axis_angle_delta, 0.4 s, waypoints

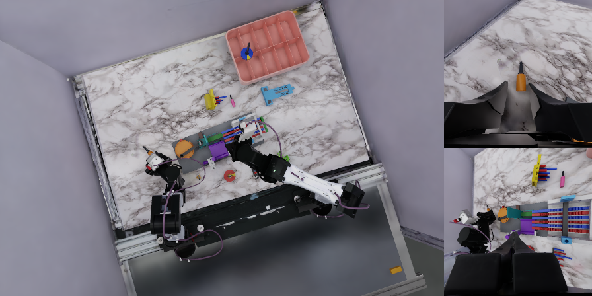R 299 5 196, 71 40 -58, 8 -87 -49, 0. L 350 328 18, 81 51 -27, 53 -85 0, 43. Camera 228 49 1462, 5 -1 -100, -29 -96 0

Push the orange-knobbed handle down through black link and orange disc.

right position: 0.0 0.0 0.0
left position: 0.5 -0.2 0.3; rotation: -0.29 -0.85 -0.45 0.7; gripper: 4.4
